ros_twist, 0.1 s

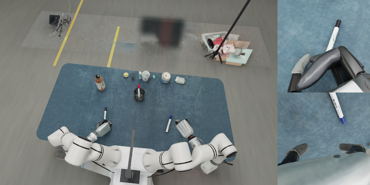R 276 -328 128, 48 -9 -87, 65 71 29, 64, tips 3 86 133, -6 143 144, -16 85 90, -29 92 71, -48 91 67. L 265 259 22, 63 29 -72, 44 -90 2, 64, tips 1 88 129, 14 143 141, 21 84 89, 45 91 98, 52 87 60. Camera -99 -32 1259, 47 3 -88, 10 -100 2

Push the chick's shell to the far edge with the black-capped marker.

right_twist: {linear: {x: 0.000, y: 0.000, z: 0.000}, angular: {x: 0.00, y: 0.00, z: 0.00}}
right_gripper: {position: 0.069}
right_thumb: {thumb_x: 0.000, thumb_y: 0.000, thumb_z: 0.000}
right_index: {index_x: 0.000, index_y: 0.000, index_z: 0.000}
right_middle: {middle_x: 0.000, middle_y: 0.000, middle_z: 0.000}
right_ring: {ring_x: 0.000, ring_y: 0.000, ring_z: 0.000}
right_little: {little_x: 0.000, little_y: 0.000, little_z: 0.000}
left_twist: {linear: {x: 0.042, y: 0.069, z: 0.107}, angular: {x: -0.40, y: 0.13, z: 0.23}}
left_gripper: {position: 0.070}
left_thumb: {thumb_x: 0.000, thumb_y: 0.000, thumb_z: 0.000}
left_index: {index_x: 0.000, index_y: 0.000, index_z: 0.000}
left_middle: {middle_x: 0.000, middle_y: 0.000, middle_z: 0.000}
left_ring: {ring_x: 0.000, ring_y: 0.000, ring_z: 0.000}
left_little: {little_x: 0.000, little_y: 0.000, little_z: 0.000}
